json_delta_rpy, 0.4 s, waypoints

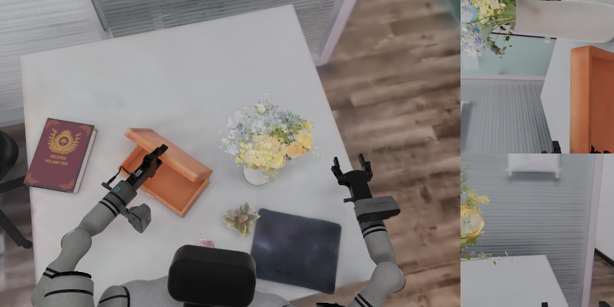R 426 -335 211, 94 23 -25, 24 -97 2, 64. L 398 175 190, 85 -47 -24, -22 10 -97, 32. Camera 32 -36 1234, 35 2 -94, 11 -99 2

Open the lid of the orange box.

{"left": {"position": {"x": 30.9, "y": -14.0, "z": 9.8}, "rotation": {"roll": 2.1, "pitch": 2.7, "yaw": 0.4}, "grip": 0.49}}
